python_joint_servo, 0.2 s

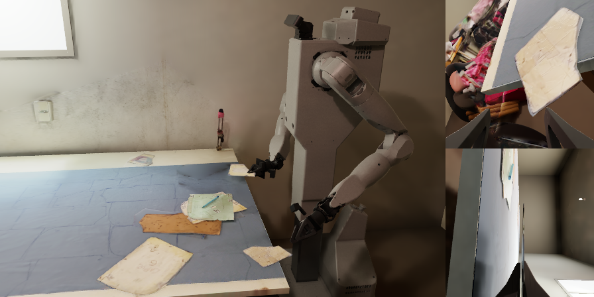R joints 8 -54 63 99 54 -20 -45, 301 -133 45, 82 58 0, 0 1 100, 2. L joints -47 1 25 -108 -25 2 -8, 235 521 51, 80 50 -34, 13 -69 -71, 50. Torso joints -198. Base. Head 0 60. Camera 648 1763 884, -10 -93 -34, -99 11 0
right.servo_j([0.145, -0.939, 1.099, 1.730, 0.934, -0.343, -0.793])
right.gripper.move(0.002)
left.servo_j([-0.825, 0.025, 0.435, -1.887, -0.444, 0.028, -0.131])
left.gripper.move(0.050)
torso.move(-0.198)
base.move(0.000, 0.000, 0.000)
head.move(-0.001, 1.047)

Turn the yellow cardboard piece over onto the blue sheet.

right.servo_j([0.145, -0.939, 1.084, 1.748, 0.883, -0.282, -0.784])
right.gripper.move(0.000)
